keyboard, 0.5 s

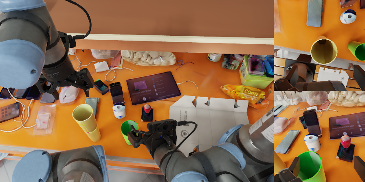R -6 618 323, -35 49 80, 94 21 28, 87. L -222 460 345, 0 100 2, 99 0 10, 88. Camera 769, -4 79 61, 100 5 0

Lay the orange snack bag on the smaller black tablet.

R> d94 r5 w65 k22 e22 j19 L> x1
